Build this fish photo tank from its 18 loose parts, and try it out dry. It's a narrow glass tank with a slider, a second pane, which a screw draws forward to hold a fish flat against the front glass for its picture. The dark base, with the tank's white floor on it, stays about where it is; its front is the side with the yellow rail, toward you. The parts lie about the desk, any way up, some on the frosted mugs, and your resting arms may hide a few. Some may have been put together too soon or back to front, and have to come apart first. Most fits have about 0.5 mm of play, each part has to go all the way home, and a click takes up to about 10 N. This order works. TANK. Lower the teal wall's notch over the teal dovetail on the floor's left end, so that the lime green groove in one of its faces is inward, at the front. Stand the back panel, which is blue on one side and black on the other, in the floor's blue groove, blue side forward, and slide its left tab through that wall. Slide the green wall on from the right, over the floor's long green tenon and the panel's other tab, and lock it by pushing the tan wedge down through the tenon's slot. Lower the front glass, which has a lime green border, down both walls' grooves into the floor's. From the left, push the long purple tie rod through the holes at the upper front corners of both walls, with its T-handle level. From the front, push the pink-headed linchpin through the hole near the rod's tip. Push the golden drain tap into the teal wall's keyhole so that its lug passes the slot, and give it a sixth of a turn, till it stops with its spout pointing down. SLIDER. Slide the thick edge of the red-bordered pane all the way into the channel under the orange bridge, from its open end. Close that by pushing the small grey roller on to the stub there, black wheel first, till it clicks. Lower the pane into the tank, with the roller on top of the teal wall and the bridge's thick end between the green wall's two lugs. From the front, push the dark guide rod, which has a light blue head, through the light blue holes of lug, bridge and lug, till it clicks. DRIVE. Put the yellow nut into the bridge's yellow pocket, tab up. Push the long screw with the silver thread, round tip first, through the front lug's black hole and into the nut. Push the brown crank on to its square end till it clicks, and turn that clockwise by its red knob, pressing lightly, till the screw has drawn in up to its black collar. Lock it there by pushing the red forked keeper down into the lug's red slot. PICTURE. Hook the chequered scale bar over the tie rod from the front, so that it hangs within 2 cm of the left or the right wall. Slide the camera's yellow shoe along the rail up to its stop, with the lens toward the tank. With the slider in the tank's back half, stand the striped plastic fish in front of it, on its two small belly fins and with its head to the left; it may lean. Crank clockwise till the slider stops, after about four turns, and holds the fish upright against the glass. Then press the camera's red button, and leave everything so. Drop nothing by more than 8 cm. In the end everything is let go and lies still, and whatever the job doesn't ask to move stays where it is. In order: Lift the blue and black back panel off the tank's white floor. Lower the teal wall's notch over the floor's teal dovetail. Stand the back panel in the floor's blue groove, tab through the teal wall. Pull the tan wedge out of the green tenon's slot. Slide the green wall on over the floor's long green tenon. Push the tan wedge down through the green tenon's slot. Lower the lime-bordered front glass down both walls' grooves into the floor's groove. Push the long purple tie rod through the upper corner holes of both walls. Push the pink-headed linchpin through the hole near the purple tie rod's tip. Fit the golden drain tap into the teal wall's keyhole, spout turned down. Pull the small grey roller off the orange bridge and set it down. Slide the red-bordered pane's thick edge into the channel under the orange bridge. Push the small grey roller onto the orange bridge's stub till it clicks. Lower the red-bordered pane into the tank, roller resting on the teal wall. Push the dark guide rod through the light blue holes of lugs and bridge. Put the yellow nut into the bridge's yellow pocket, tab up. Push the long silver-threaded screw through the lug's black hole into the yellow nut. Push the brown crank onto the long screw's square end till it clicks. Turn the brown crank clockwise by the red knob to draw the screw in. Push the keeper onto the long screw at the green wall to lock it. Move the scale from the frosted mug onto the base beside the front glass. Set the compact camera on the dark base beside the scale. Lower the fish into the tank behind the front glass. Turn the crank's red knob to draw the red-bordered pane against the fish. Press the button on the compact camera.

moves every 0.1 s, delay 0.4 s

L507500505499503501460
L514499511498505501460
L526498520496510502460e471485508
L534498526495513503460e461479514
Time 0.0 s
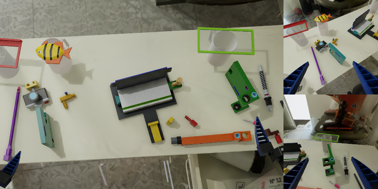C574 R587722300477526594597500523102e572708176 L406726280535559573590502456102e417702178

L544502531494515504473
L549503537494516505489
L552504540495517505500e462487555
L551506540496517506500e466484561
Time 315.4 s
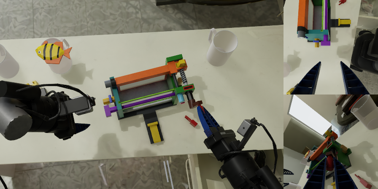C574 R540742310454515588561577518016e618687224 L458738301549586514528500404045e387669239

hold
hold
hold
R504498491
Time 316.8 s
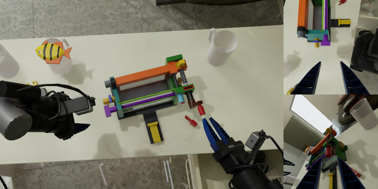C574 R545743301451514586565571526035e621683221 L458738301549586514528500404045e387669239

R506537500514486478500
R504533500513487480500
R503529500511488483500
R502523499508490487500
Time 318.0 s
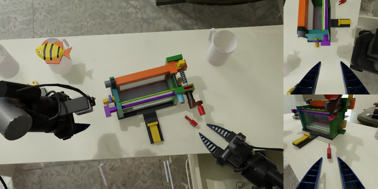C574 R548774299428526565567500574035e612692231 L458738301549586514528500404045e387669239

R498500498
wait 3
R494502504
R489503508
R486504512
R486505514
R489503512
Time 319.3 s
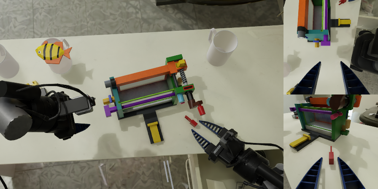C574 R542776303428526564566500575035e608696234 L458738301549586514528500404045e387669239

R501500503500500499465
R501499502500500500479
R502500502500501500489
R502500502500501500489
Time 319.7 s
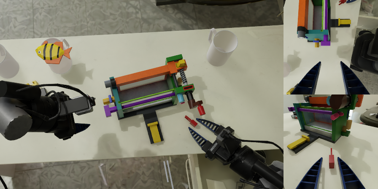C574 R540777304428526564566500575028e607697235 L458738301549586514528500404045e387669239

R501500501500500500489
R501493500
R500485500
R500481501
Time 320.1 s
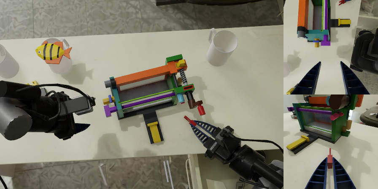C574 R540777305428526564566500575012e607696235 L458738301549586514528500404045e387669239

R500481500
R501489500
R500496500e503500494
Re501502495
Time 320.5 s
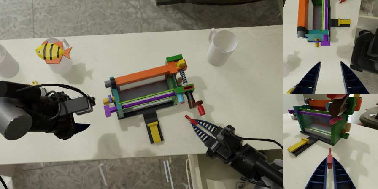C574 R540773305428527564566500575011e610694235 L458738301549586514528500404045e387669239

hold
hold
hold
hold
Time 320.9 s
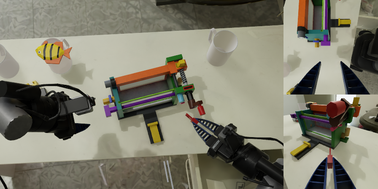C574 R540769305428527564566500575011e612691233 L458738301549586514528500404045e387669239

hold
hold
hold
R503498503496501500490
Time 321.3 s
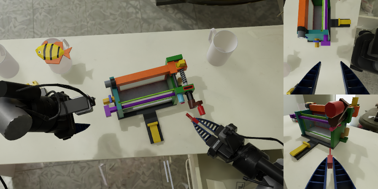C574 R541769305428527564566500575011e612691233 L458738301549586514528500404045e387669239

R505496506491502501490
R509490511486505502490
R511487514481507502490
R513479518477509503490
R514474521474512503490
R513472520474514502490
R510470519475515502490
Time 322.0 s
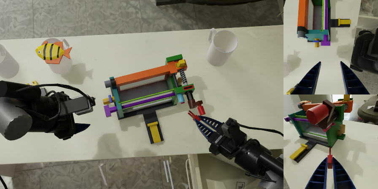C574 R543768308431536563570515569011e616685235 L458738301549586514528500404045e387669239

R507468519475517502490
R506468519476518501490
R502467517477519501490e497473515
R499466517478519501490e493475519
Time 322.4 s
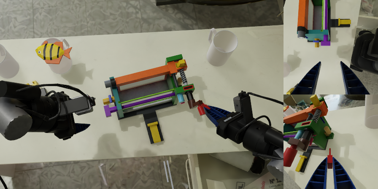C574 R549759314440556557580543542011e621670240 L458738301549586514528500404045e387669239

R496467514479519499490
R493466514479521499490
R486467512479521499490
R485469512480522498490
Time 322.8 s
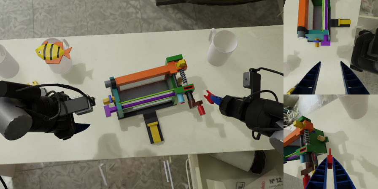C574 R552748320453575547584554498011e621659245 L458738301549586514528500404045e387669239

R482474509480522498490
R480479508480522499490
R479487507481522499490
R480492506482522499490
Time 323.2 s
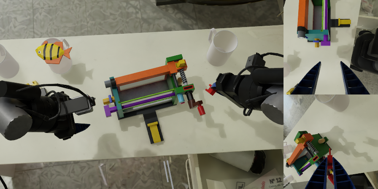C574 R549737323467589531576545453011e615654255 L458738301549586514528500404045e387669239

R482499504484520500490e469509520
R484503503486517500490e472512516
R485504501488514501490
R488504501490511501490
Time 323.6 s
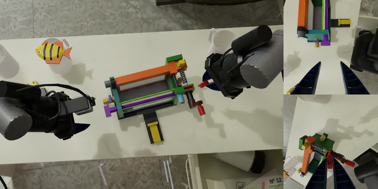C574 R542731325474596512554524419011e603653267 L458738301549586514528500404045e387669239

R492503502494508501490
R495503501496506500490
R498501500498503500490
hold
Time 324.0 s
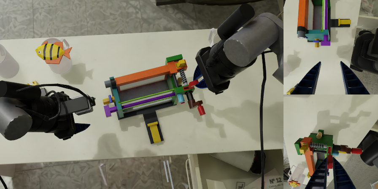C574 R535732326475597498533507406011e593656274 L458738301549586514528500404045e387669239

hold
hold
R501501501
R501502502499500499490
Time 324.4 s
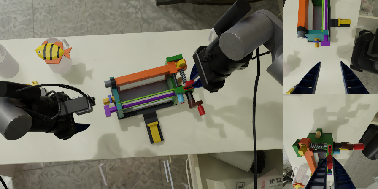C574 R534733326474596495527502404011e589657276 L458738301549586514528500404045e387669239

R501504501
R500504500
R500505500
R500506500
R501504500
R501502500
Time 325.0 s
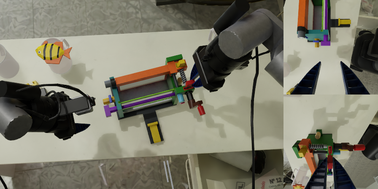C574 R534734326475597494527501404011e589657276 L458738301549586514528500404045e387669239

hold
hold
R501503500
R501504500499500500490
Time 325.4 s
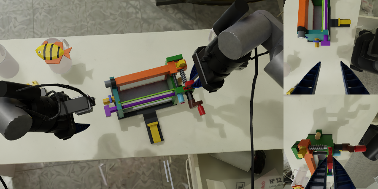C574 R534735326474596494527501404011e588658276 L458738301549586514528500404045e387669239

R501503500
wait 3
R500504500
R500508500
R501509500
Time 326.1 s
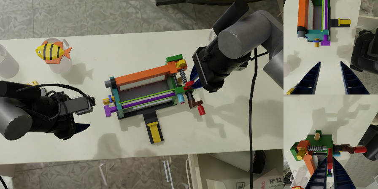C574 R534736326474596493527500404011e588659276 L458738301549586514528500404045e387669239

R501507500
R500505500
R500505500
R501505500
R501505500
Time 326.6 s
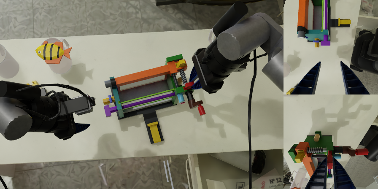C574 R534739326474596493527501404011e588660276 L458738301549586514528500404045e387669239

R501505500
R500504500
hold
hold
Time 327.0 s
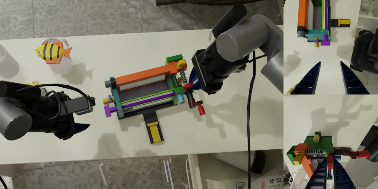C574 R534740326474596493527501404011e587661276 L458738301549586514528500404045e387669239

hold
R501500500500500500524
R501500500500500500524
R500500500500500500518
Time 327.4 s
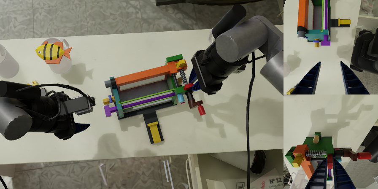C574 R534741326474596493527500404012e587661276 L458738301549586514528500404045e387669239

hold
hold
hold
hold
R502490501 L491500498499499502489
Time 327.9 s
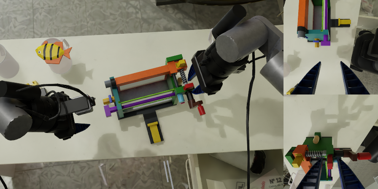C574 R534742326474596493527500404034e587661276 L458738301549586514528500404045e387669239

R505480502 L483499496498498504489
R506474504 L470498493496495508494
R505473504 L462497490495494510500
R503483502 L451496487495493512500
R500493501 L443496484494491514500
